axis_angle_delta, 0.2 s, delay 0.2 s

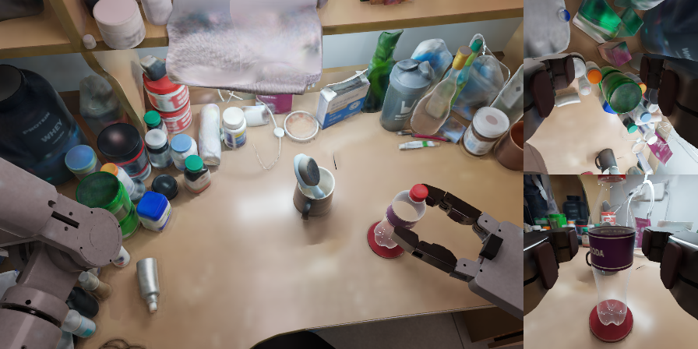R 367 -303 176, 69 72 -6, 72 -69 -4, 100. L 441 435 250, 28 -1 -96, 96 -2 28, 102. Camera 71 50 991, 46 -7 -88, -15 -99 0

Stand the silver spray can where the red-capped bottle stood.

right position: -1.0 -1.0 0.2; rotation: -0.53 -0.73 0.43 0.2; gripper: 10.1
left rotation: 0.29 0.95 0.11 0.1; gripper: 9.1
